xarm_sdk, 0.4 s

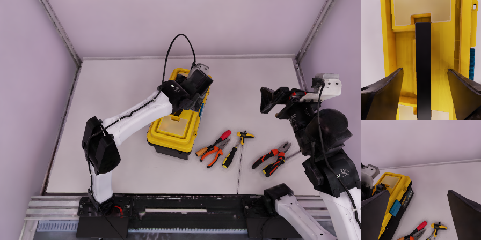R 233 -256 426, 99 12 -1, 11 -97 -21, 89. L 360 7 209, 72 -3 -69, -29 -92 -26, 65. Camera -172 -7 975, 50 3 -87, 1 -100 -3
right.set_servo_cartesian([232.8, -256.2, 426.3, -91.7, -77.7, -81.8])
right.set_gripper_position(850)
left.set_servo_cartesian([360.0, 6.9, 209.5, -159.0, -42.4, -32.0])
left.set_gripper_position(626)

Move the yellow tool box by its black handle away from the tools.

right.set_servo_cartesian([232.8, -256.2, 426.4, -91.6, -77.7, -81.8])
left.set_servo_cartesian([364.6, 8.8, 209.3, -158.9, -44.7, -31.4])
left.set_gripper_position(622)
